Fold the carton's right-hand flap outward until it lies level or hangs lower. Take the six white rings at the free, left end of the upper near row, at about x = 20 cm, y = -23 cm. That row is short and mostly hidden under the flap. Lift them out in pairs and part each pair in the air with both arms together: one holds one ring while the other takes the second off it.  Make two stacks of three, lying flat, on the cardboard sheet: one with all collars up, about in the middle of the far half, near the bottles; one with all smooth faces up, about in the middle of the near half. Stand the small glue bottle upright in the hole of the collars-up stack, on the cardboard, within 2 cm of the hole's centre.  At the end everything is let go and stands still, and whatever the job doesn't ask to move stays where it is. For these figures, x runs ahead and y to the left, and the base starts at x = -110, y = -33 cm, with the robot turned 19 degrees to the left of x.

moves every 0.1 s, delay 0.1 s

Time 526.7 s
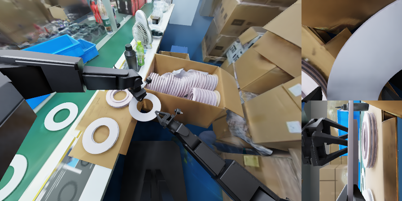C560 R508619301425501566500600499004e598603216 L481621325500600500564500423055e414539304

L497502501500499501460
L498501502500500500460
L498501502500500500460
L497501502
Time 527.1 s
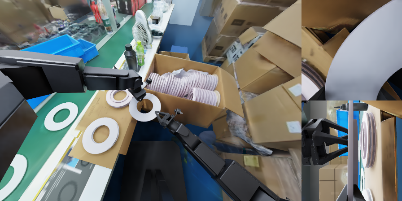C560 R508619301425501566500600498004e598603216 L481622325500600500564500423050e414540304

L497501501
L498501501
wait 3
R500500500501500500523
R500500500501499500523
R500501499500499499517
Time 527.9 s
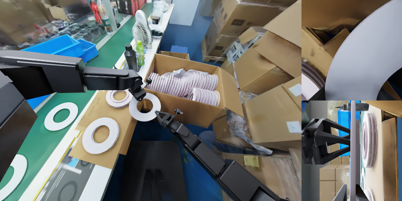C560 R508619300425500566500600499016e598603216 L481622325500600500564500424050e414540304

R501503500 L503498497
L503498496
L503498497
L503499497
R503500497 L497499499
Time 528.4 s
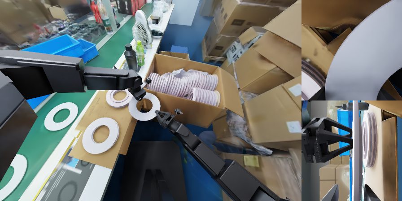C560 R508619300425501566500600499025e598603216 L480622326499600500565500424050e414540304

R506499495 L490499500
R513498489 L472499503
R518498483 L457499505
R523500479 L442500495501497501490
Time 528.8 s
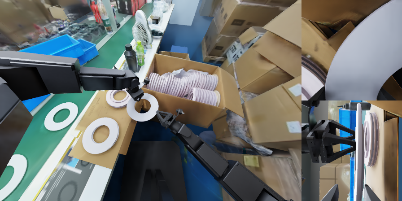C560 R511618298424500565500600500025e601601214 L475622325501600499563499422050e409539301

R523498479 L438498485501498501490
R519497482 L440498469
R515498485 L446499462
R510499491 L453500454e458494452
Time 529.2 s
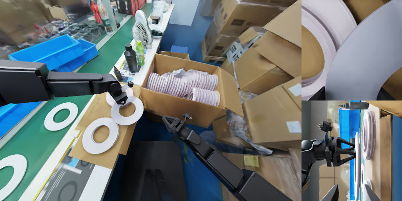C560 R518617291424501565501600500025e608596208 L452623318500600501565501424050e392534288

R508500494 L455501450e461495449
R504500496 L457504447
R502501497 L458501453
R501501498 L461503459
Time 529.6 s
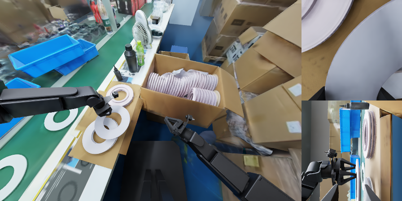C560 R521616290424501565501600500025e610594206 L434624300500600501564501423050e378531269

R501502498 L464506462
R501502498 L471511474
R501502498 L475515481
R501501499 L482517488
